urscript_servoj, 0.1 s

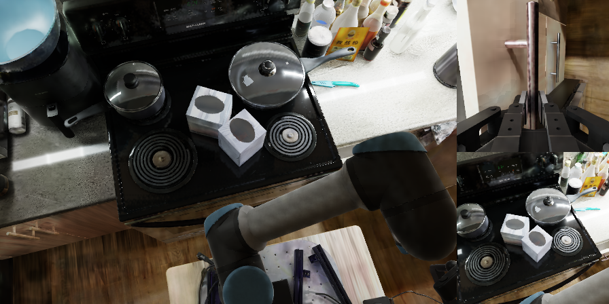R joints -276 -38 104 -159 -63 4, 186 -621 -132, 45 -8 -89, -88 14 -45, 13. Camera 63 24 1038, 32 -14 -94, -39 -92 0
servoj([-4.8102, -0.6609, 1.8218, -2.7699, -1.1032, 0.0757])
rq_move(216)

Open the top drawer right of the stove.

servoj([-4.8116, -0.7189, 1.8408, -2.7183, -1.1922, 0.0711])
rq_move(208)
